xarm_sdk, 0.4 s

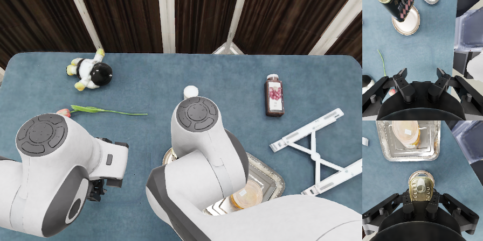R 407 -6 142, 1 1 -100, -81 59 0, 51. L 338 204 179, 2 0 -100, -100 0 -2, 85. Camera 236 2 843, 38 3 -93, 10 -99 1
right.set_servo_cartesian([407.0, -6.5, 142.4, -179.8, 1.0, -125.8])
right.set_gripper_position(507)
left.set_servo_cartesian([337.9, 204.2, 178.8, -179.1, -0.2, -90.1])
left.set_gripper_position(848)

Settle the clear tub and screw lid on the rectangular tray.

right.set_servo_cartesian([416.2, 2.8, 111.8, -179.8, 0.2, -125.5])
right.set_gripper_position(106)
left.set_servo_cartesian([334.3, 213.4, 183.3, -180.0, -0.1, -91.6])
left.set_gripper_position(850)
